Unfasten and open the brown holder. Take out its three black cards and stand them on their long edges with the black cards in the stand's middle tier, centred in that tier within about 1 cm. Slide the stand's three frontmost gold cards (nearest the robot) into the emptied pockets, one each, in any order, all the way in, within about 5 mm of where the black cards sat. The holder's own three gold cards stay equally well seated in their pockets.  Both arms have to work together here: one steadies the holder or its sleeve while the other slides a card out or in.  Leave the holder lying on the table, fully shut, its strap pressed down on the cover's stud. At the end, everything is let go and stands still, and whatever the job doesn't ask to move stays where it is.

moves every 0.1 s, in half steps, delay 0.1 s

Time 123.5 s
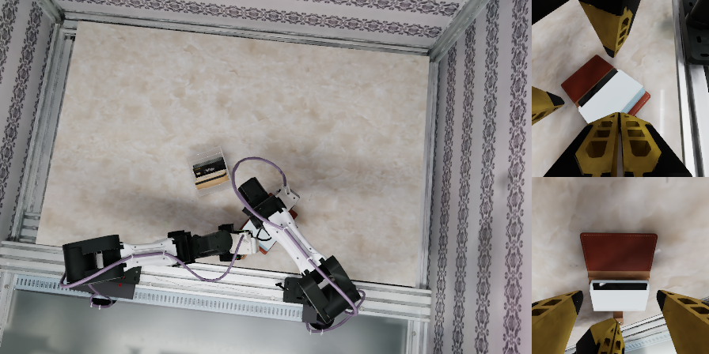C579 R501850286500600497579498439092 L489853276573566516509514401000

L515480506505498491500
L511480507505498491500
L511480507505498491500
L511480507505498491500
L509480507505500491500
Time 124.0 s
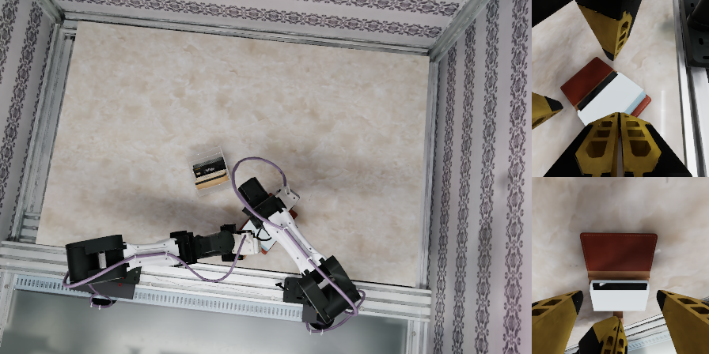C579 R501850286500600497579498439092 L490853276574566517509515402000

L509482505503500492500
L506484503503500494500
L502488504
L500492502
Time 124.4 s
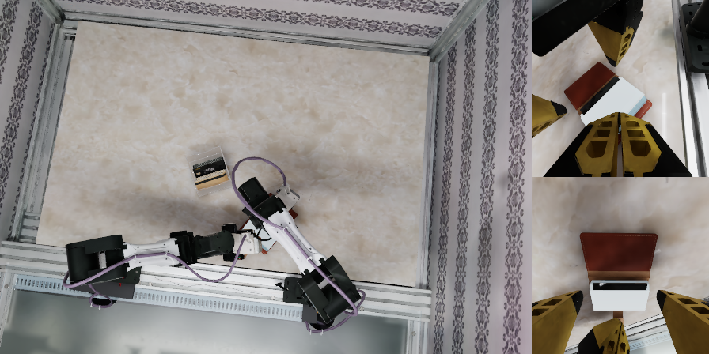C579 R501850286500600497579498439092 L491851276575563518510516402000

L498494502
L498496500
L498496500
L498496500
